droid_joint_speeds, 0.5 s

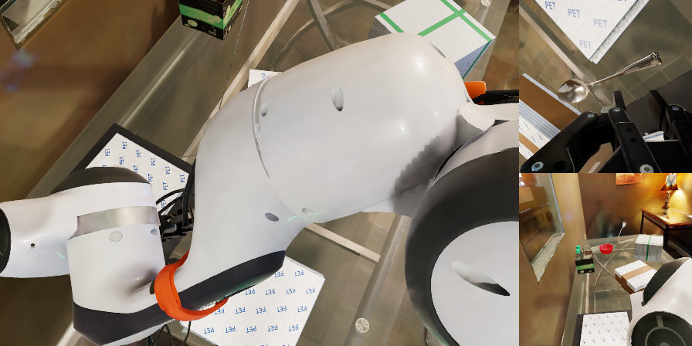R joints -10 38 61 -127 -73 105 84, 410 274 76, 32 -48 -82, -15 83 -54, 29. Camera 151 201 801, 45 -6 -89, -3 -100 6

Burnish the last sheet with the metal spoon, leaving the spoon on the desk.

[-0.53, -0.01, 0.11, -0.04, 0.28, 0.41, 0.34, 0.69]
